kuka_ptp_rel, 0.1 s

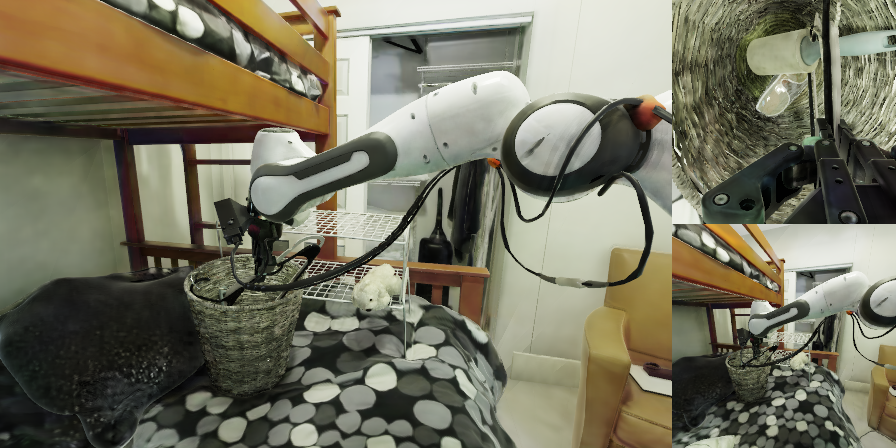R joints 15 46 13 -63 -17 126 124, 785 306 272, 31 4 -95, 95 -8 31, 10. Camera 66 525 547, 84 -50 -20, -51 -86 1

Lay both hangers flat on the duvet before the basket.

PTP_REL {A1 0.57, A2 1.39, A3 -0.21, A4 3.49, A5 -0.06, A6 -2.86, A7 -0.30}
GRIP(0.3)
